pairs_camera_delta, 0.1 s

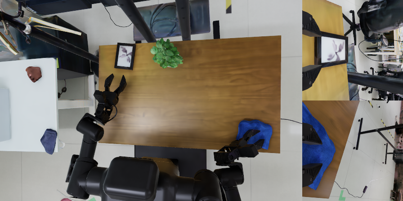R 548 182 991, 84 -33 43, 40 91 -8, 41. L -188 -137 1108, 23 -86 46, 97 14 -21, 61. Camera 1126, -21 0 -98

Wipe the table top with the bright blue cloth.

R: position x=+47 y=+4 z=-8 rotation rx=+1.4 ry=+1.9 rz=+3.1 grip=-1 | L: position x=+0 y=+0 z=+0 rotation rx=-0.1 ry=+0.1 rz=+0.0 grip=-1
